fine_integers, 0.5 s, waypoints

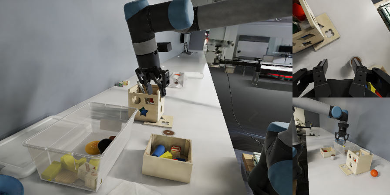R 430 -47 181, -23 -30 -93, -89 45 8, 51. Camera 302 620 361, 23 -93 -29, -96 -26 7
42952,-4670,18138,14711,-23525,1880,5148

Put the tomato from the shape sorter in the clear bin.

53291,-20501,19953,7715,-24439,3554,5157
